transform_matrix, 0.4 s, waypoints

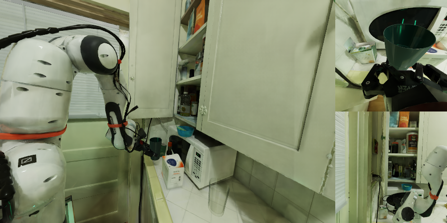R 518 132 120, 79 -35 -50, -40 -92 0, 75. Camera 54 -409 515, 71 69 -13, 70 -71 7
matrix: 0.461 -0.400 0.792 0.518 -0.200 -0.916 -0.347 0.132 0.865 0.001 -0.502 0.120; gripper: 0.075

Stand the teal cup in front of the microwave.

matrix: 0.475 -0.411 0.778 0.565 -0.211 -0.911 -0.353 0.142 0.854 0.003 -0.519 0.071; gripper: 0.034
